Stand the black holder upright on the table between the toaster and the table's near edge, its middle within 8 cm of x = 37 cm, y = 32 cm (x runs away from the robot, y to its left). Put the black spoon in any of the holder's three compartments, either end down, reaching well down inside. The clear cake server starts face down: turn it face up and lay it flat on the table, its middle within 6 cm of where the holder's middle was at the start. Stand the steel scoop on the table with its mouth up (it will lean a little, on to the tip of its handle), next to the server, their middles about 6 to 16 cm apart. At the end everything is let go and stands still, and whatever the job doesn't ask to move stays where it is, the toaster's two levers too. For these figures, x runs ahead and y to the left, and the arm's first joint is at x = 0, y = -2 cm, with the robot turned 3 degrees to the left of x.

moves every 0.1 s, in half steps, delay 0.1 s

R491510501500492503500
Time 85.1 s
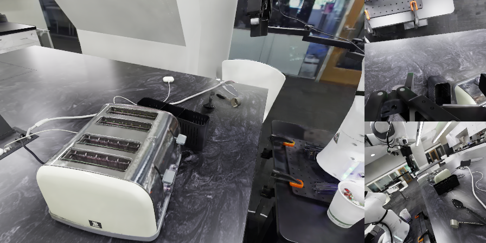C535 R549531383512597477449486415088e656463365

R481518504501482504500
R465532505501468509491
R451542507501458512491
R445548509502450513488
R442550512504446512494
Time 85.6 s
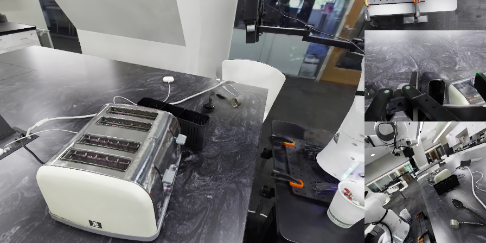C535 R545535383511597478462483409078e653463366

R440550513504446512490
R440548516505446514494
R438544517505446514490
R438542517504446512494
R438542517505444511490
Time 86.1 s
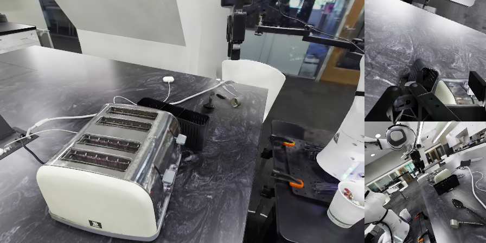C535 R534545384508598483494483402063e645461369

R437540518505444511494
R432540519505444511490
R431538517505444511494
R429538518506444508490
R429540518506444508494
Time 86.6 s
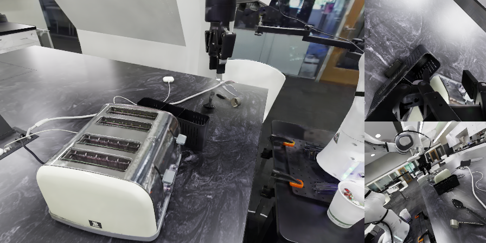C535 R525554386506599487528486405048e636461371

R429542518507444507495
R432544519507446507500
R434546517507446507500
R436546516507444507500
R438550517507444507500
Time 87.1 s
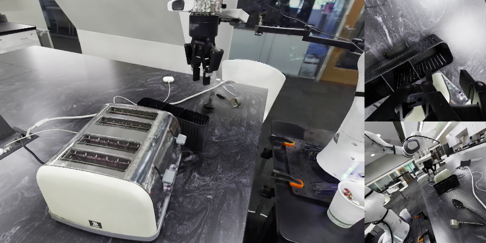C535 R515563387505600492558491419043e626462373

R440552516507444507500
R447554515507446507500
R453552514509448506500
R462540512508458504500
R471532508505468504500
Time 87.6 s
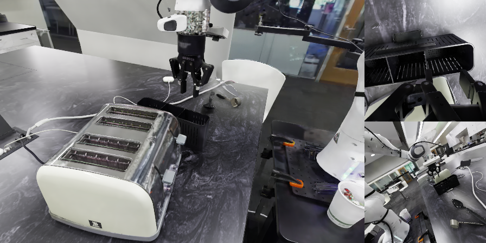C535 R507574389503600497581496442043e617464374

R477526506505478504500
R481522508504482502500
R485520506504486502500
R489520505504486502500
R489518505504488502500
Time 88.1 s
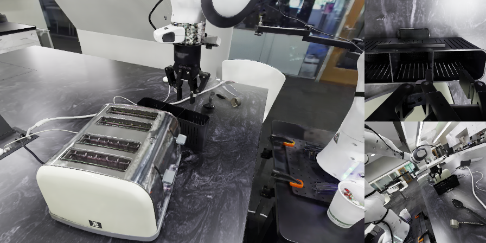C535 R505579389502600498587497451043e613465375

R491518504504488502500
R492520503504488502500
R494514502504490502500
R495508503504492502500
R495502503502494503500
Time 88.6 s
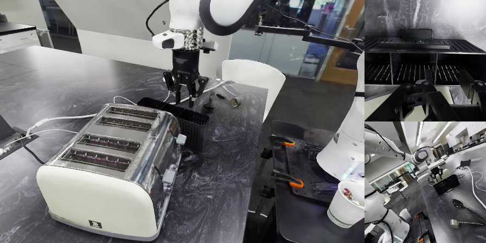C535 R504583390502600499589498455043e611466375

R497500502502494503500
R497500502
hold
hold
hold
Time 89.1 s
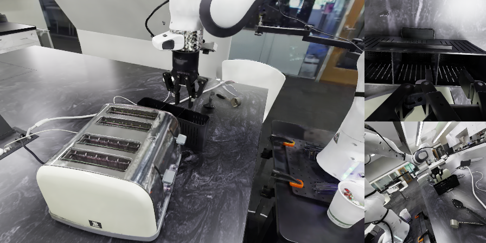C535 R504583390501600499590499457043e611466375

hold
hold
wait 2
R496516501500504500500
R487536499503506500500
R487556499503506500500
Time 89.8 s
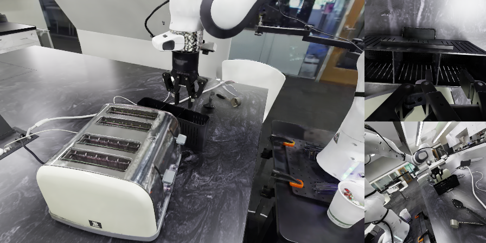C535 R503584390500600500591500458043e610466375

R487570499502506499500
R490568500
R491558501
R491544501
R494532502
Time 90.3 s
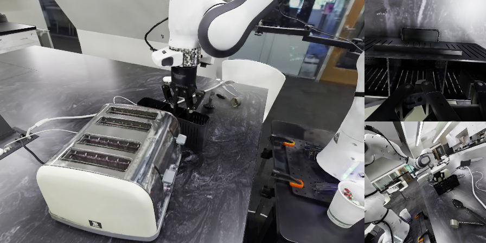C535 R503594390500600501591500458043e605468376

R494520502
R496512501
R496506501500506500460
R496504501500506500460
R496506501500506500462
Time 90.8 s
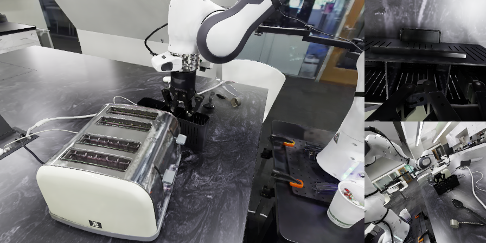C535 R502596390500600501591500457034e604469376

R496506501500506500472
R497506500500504500483
R497504500500504500493
R497504500
R497504500
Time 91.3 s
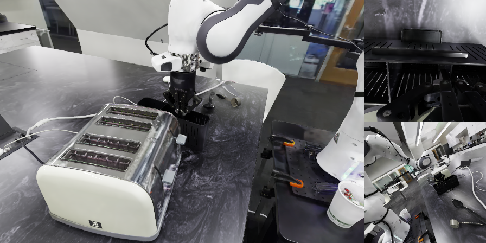C535 R502597390500600501590500456004e604469376

R498504501
R498504501
R498504501
R498504501
R498504501
R498496501
R497490500
R497478500
R500466500
R499454498
R499444498
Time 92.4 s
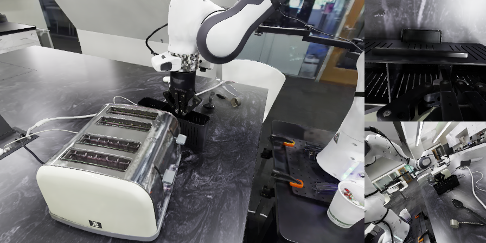C535 R502597390500600501589501454004e604469376

R502446499
R504450499
R508456497
R509460499
R509462499
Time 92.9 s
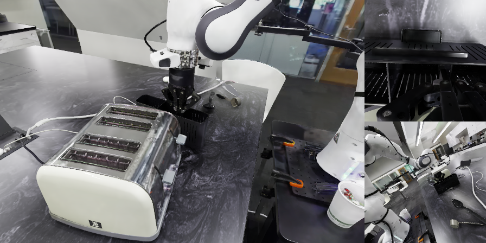C535 R501594390499600501589501454004e604469376

R509462499
R506466498
R506476498
R503488498
hold
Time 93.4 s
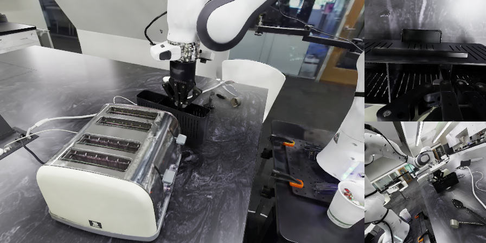C535 R502589390500600501589500454004e607468376

R502508499
R502510499
R500508497
R500508500
R500508500
R498506501
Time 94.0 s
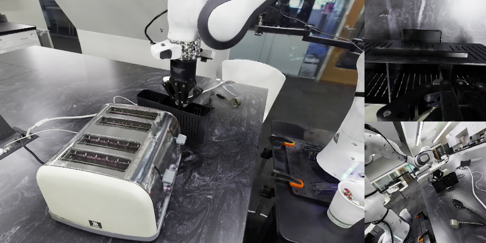C535 R502589390500600501589500455004e607468375

R498506501
R497502502
R497500502
R496500501
R496500501
R496500501
R496500501
hold
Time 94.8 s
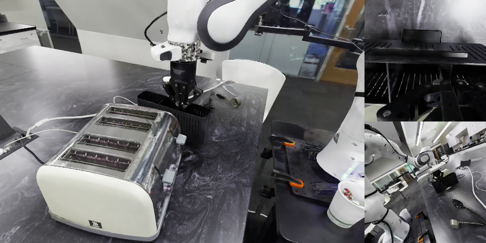C535 R502590390501600501589500455004e607468376

hold
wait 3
R515498487500510500497
R529496472499520498497
R550492453499534498497
R567486435498544501497
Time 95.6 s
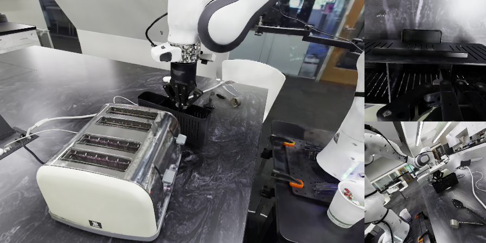C535 R503591388501600501587499451004e608468375

R565482439500538503497
R570480433500542503497
R572482429500546503497
R562484442500540503497
R561486434500544503497
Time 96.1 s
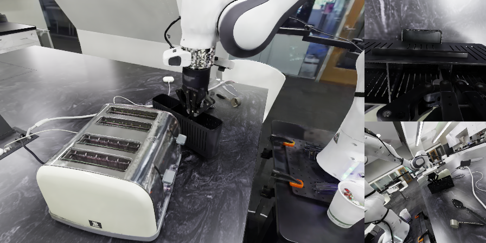C535 R512590378501600500574499432004e615465373

R561486427498548501497
R551488437498540501497
R547488428498542501497
R543488418497548502497
R536490430497542502497
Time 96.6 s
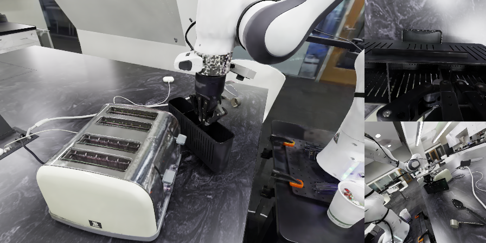C535 R519590366501600501556500417004e621463370

R533490422497544502497
R529490416498548501497
R525490428498540501497
R519490420498542501497
R516490415498546501497
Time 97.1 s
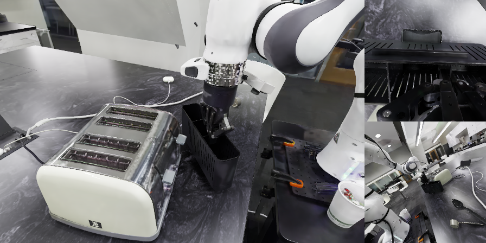C535 R523590353501600501534501406004e624463368

R514490426498542501497
R508492418497544500497
R500492414497546500497
R496492422497542500497
R489500415497542500497
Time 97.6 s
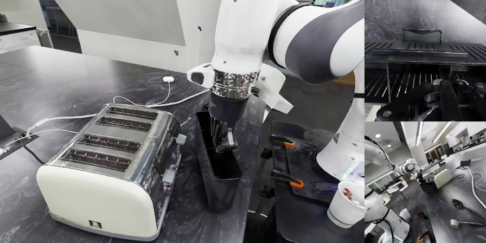C535 R524589339499600501510501401004e624463366

R482508409496544498497
R483512417498542497497
R480520423499538496497
R481522435500534497497
R481522445500530497497
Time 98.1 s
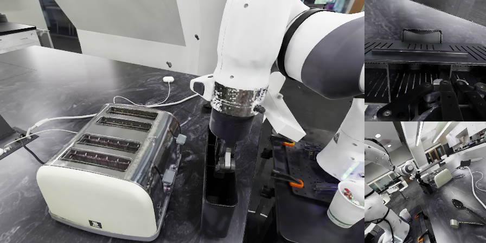C535 R523590324499600499487499401004e619464363

R484520453500526497497
R488518462500520497497
R488516469502516499497
R491516474502514499497
R491514477503514498497
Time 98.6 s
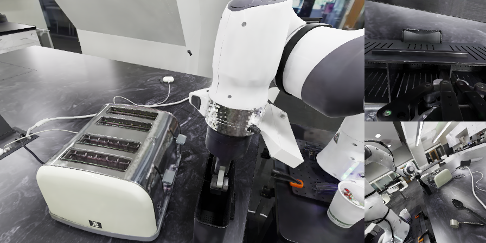C535 R521594318499600498476498403004e613466362

R494510482503510498497
R495512486502508499497
R496514491502506499497
R497514492
R498512494
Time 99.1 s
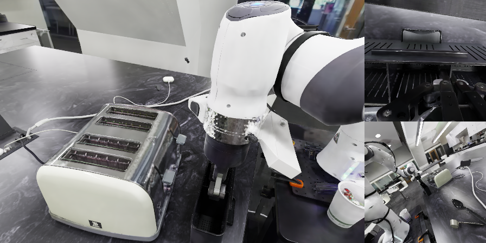C535 R520596316499600499472498404004e611467362

R500510493
R501508494503504498531
R501506494503504498531
R501506494502504496528
R500506497500502497517
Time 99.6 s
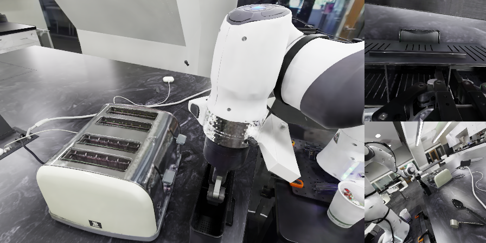C535 R520597315499600499472499404021e610467361

R500502503500502497508
R502500506
R502498506
R504496502
R504496502
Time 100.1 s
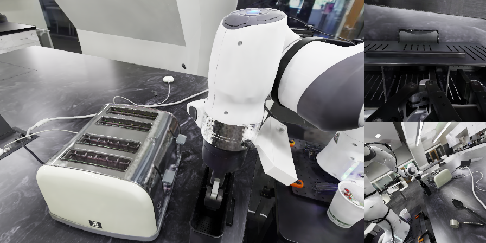C535 R520598315499600499470499405034e609467361

R504498499
hold
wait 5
R501470502
R503440500
R503406522504490499500
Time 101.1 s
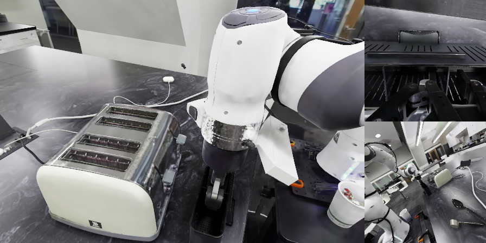C535 R520597315500600500470500405034e610467361

R508382543506480498500
R513400570509470499500
R514428588508468497500
R516458599509466496500
R515484580507474495500
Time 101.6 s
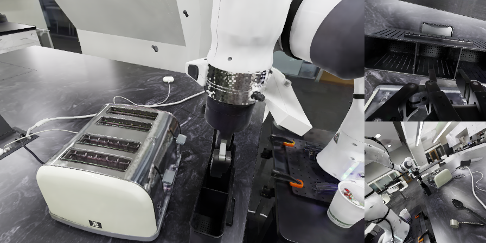C535 R520580324501600505482505402034e620464363

R517496583508472497500
R518500588509470496500
R520498601512466496500
R519498585510472497500
R518496588510472497500
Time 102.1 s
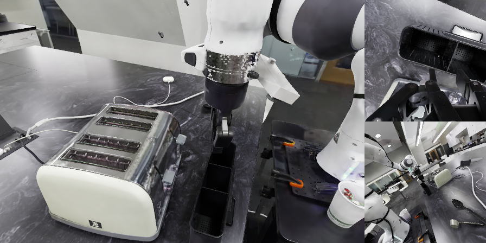C535 R522578338504599510498510400034e624463365

R519498592510468497500
R520498604511466495500
R517500586509472496500
R518500588509472496500
R519502589511468495500
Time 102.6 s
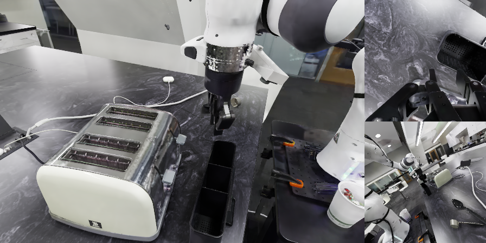C535 R524577353506599515514514402034e627462367

R519504599513466494500
R517502583509472496500
R517504583508472494505
R518504588510468493505
R519506599511464492500
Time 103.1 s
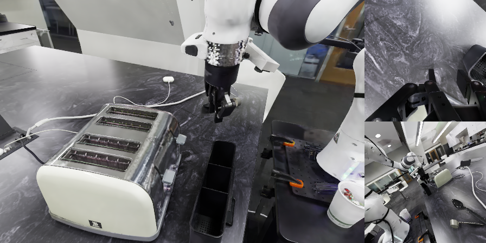C535 R526578368507597521530518406037e629462368

R518504581508472494500
R519506582508472494500
R517506586510468493500
R517508596511466492500
R513508577508472494500
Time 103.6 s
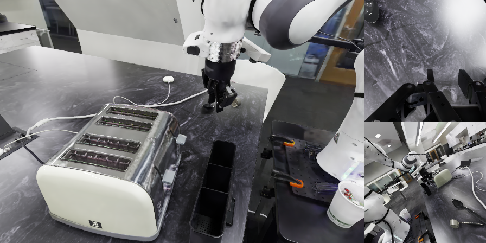C535 R528579384510596528546520414039e630462370

R513510577507470493500
R511512581507468493500
R512514592509464491500
R507514576505472494500
R504518575505470494500
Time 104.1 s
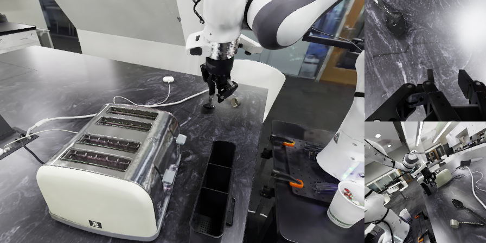C535 R531579400512593534560521423039e630462372

R504520578507468493500
R504524588507464490500
R501526570504470492500
R500528573504470492500
R498530577505468489500
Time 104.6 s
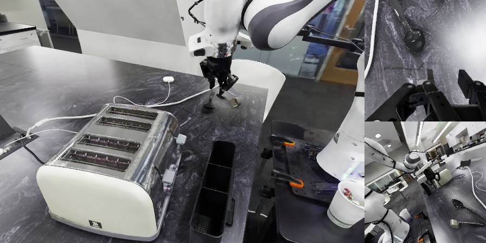C535 R533580414513591540572519433039e629462373

R499532589506466488500
R498530570503472490500
R496532571503470490500
R496532577504468488500
R495534587505466487500
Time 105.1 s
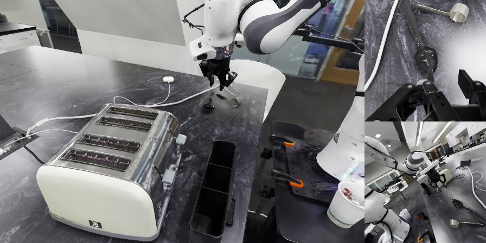C535 R536583429515588545582515445039e625462376

R491532570503472490500
R489536571502472489500
R487540575504468488500
R486542581504468485500
R485540569504472488500
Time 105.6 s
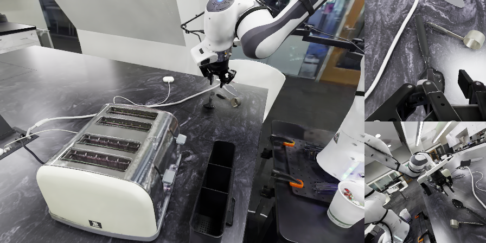C535 R538587443516585551590508458039e621464379

R484548553500476490500
R481552536500478493500
R481552526499480496500
R481550521499482496500
R481544518498484497500
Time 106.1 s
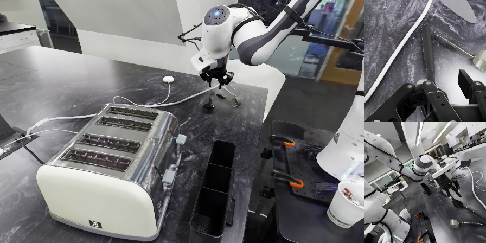C535 R539593451517582555594502467039e615466382

R482538516499486498500
R482534513497486500500
R482532513497486500500
R484532512497486500500
R484532512497488500500
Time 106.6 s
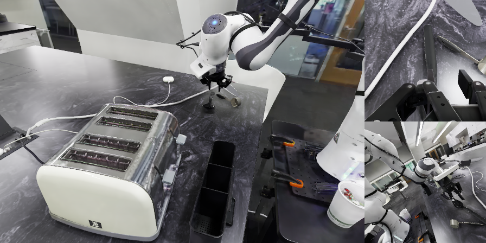C535 R539597454518581556595500470039e611467384

R483528507498488501500
R483524504497490502500
R482520503495490503500
R483518500495492503500
R483516500495492503500
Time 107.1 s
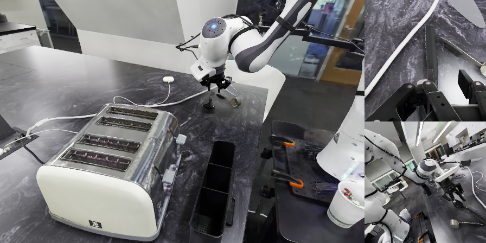C535 R539599455518580557596499472039e609468385

R484516499495492503500
R487514499497492502500
R493510500
R494506499
R496502498
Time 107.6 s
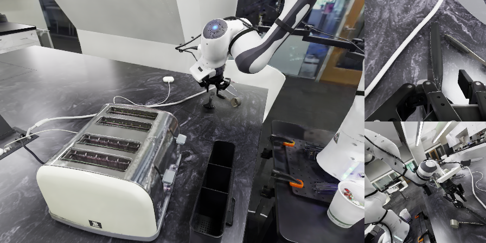C535 R537601455515582556597500475039e608468385

R498498497
R498498497
hold
hold
hold
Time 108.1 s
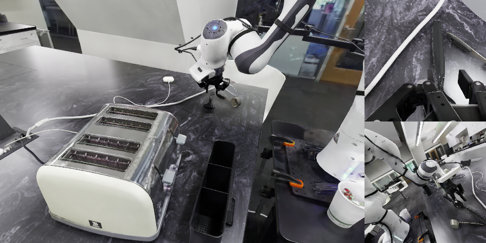C535 R536601455514582556597500476039e608469386

R503498500
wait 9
R501514502
R500532503500496500500
R501548509
R501564512
R501564512
R498558514
R495546513
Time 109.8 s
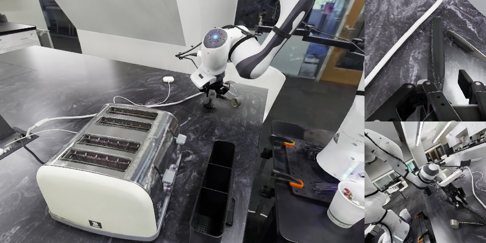C535 R538608456514581557598498478039e605471387

R492536513
R490524510
R490518507
R490512507501502504462
R492512506501502504462
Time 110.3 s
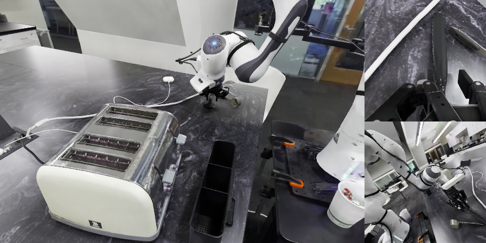C535 R538612457514581556597498478037e602472389

R493512505500502503466
R493512505500502503476
R495510503500502503484
R496512501500500503484
R498512497498500501484
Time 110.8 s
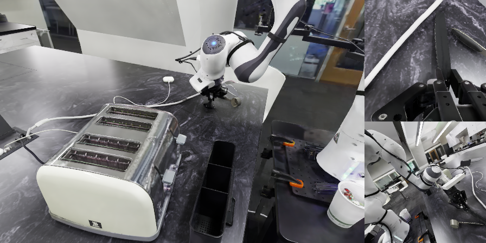C535 R537612458514581557597500477017e601473389

R499512496
R499512496
R499512496
R501512494
R501498494
R501486494
R501466494
R501446494
R501430494
R504416492
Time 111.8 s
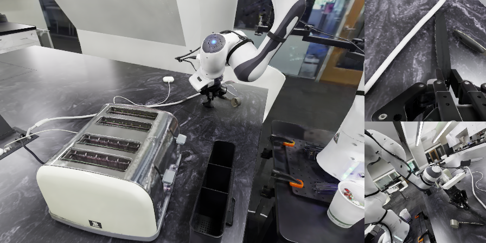C535 R536611459513582556597501477017e602472389

R511428492
R515444490
R520462486
R521472485498500494490
R523476484498500494490
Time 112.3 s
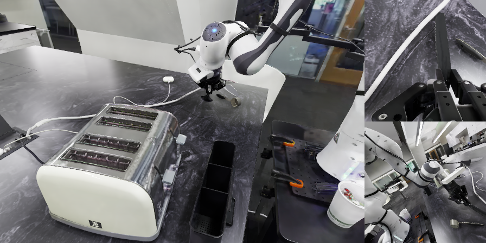C535 R534604460511582557597503477017e606470388

R523476484498500494490
R518478484
R514482488
R510488493
R505496497
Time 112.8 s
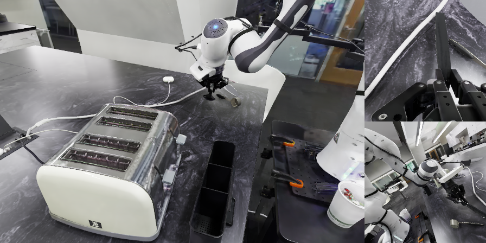C535 R537601458513582556597500477017e608469386

hold
R497506502
R495506503
R495506503
R495506503
R495506503
R495506503
R495506503
R495504503
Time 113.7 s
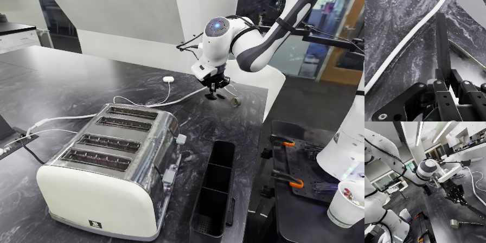C535 R538600457513582556597500477017e609468386

R493502505
R493500505
R493500505
R495500503
hold
